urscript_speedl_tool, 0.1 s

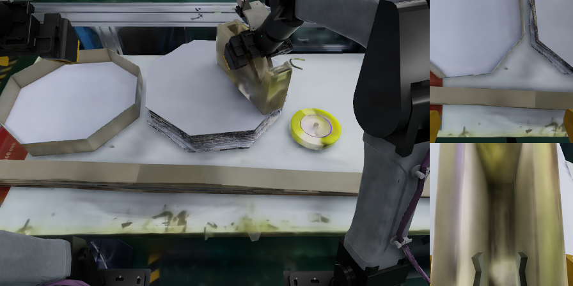R 84 401 568, -27 83 49, 89 1 46, 90. L -275 251 357, 0 89 45, 100 -1 2, 93. Camera 551, 0 80 61, 100 0 0

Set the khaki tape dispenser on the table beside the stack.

speedl(in_tool([0.000, 0.000, 0.000, 0.00, -0.01, -0.02]), a=5) # right
rq_move(19) # right
speedl(in_tool([0.000, 0.000, 0.000, 0.00, 0.00, 0.00]), a=5) # left
rq_move(0) # left
